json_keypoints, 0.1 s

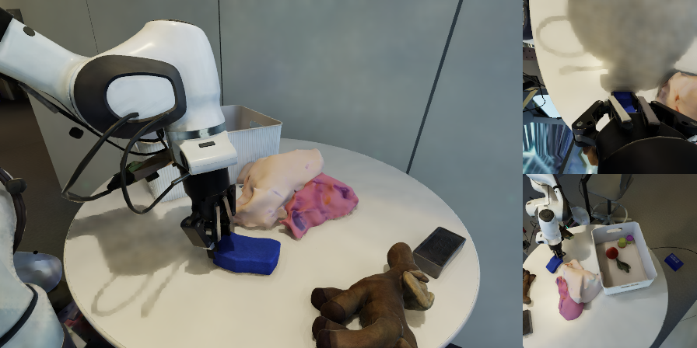R 246 -162 30, 0 -15 -99, 100 4 -1, 40. Camera -61 -360 353, 83 33 -44, 38 -92 3
{"arm": {"points": [246.7, -144.7, 149.0, 216.0, -163.5, 30.6, 276.3, -161.0, 30.0]}}

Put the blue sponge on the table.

{"arm": {"points": [243.9, -144.8, 144.7, 234.5, -164.4, 26.2, 254.6, -163.5, 26.2]}}
